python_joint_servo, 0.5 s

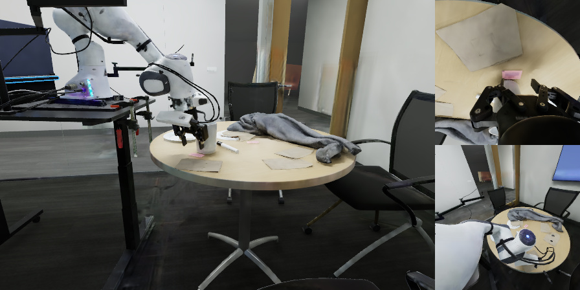R joints -76 66 38 -112 -50 153 -73, 482 -240 38, 10 26 -96, -90 44 3, 76. Camera 618 -1175 332, -4 95 -29, 100 4 0
arm.servo_j([-1.332, 1.152, 0.663, -1.947, -0.865, 2.672, -1.269])
arm.gripper.move(0.076)

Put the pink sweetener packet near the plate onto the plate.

arm.servo_j([-1.342, 1.189, 0.674, -1.908, -0.843, 2.680, -1.312])
